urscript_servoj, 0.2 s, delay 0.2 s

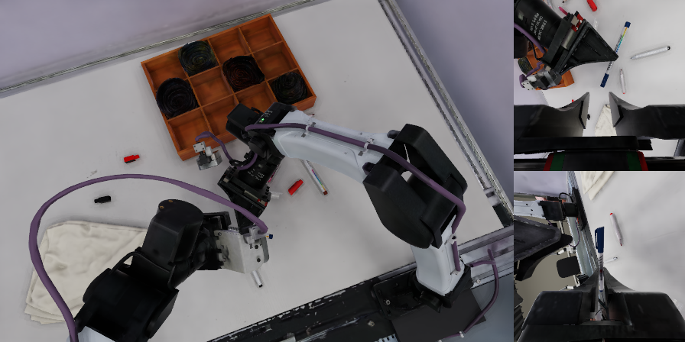R joints 31 127 89 -57 -62 -17, 236 7 83, -49 74 -46, 43 -25 -87, 9. L joints -44 79 58 -36 9 59, 247 72 142, 27 -49 -83, -91 16 -39, 39. Camera 152 4 755, 26 -9 -96, -34 -94 0
servoj([0.5352, 2.2114, 1.5616, -0.9991, -1.0835, -0.3018]) # right
rq_move(227) # right
servoj([-0.7689, 1.3790, 1.0139, -0.6323, 0.1519, 1.0229]) # left
rq_move(134) # left

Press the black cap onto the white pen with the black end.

servoj([0.5352, 2.2114, 1.5616, -0.9992, -1.0789, -0.3018]) # right
rq_move(255) # right
servoj([-0.6406, 1.4635, 1.0883, -0.7522, 0.0570, 0.7021]) # left
rq_move(135) # left
